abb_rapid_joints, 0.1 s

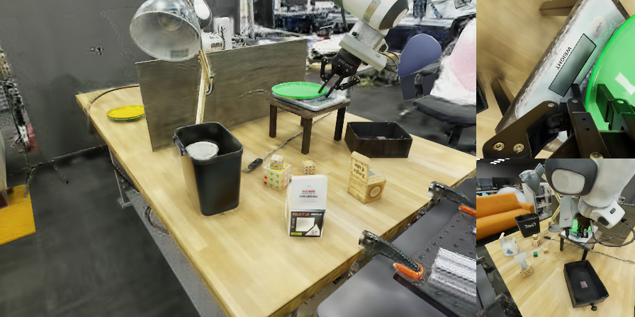R joints -15 26 -9 -117 57 146 -17, 604 -209 185, 39 28 -88, 71 51 48, 22. Camera 18 564 476, 70 -51 -49, -60 -80 -2
MoveAbsJ [-15.4,26.0,-9.0,-117.3,56.9,145.7,-17.3], vmax, fine, tool0;
g_MoveTo 21.6;

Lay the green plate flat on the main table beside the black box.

MoveAbsJ [-15.3,25.6,-9.2,-117.6,56.9,145.6,-17.3], vmax, fine, tool0;
g_MoveTo 20.8;
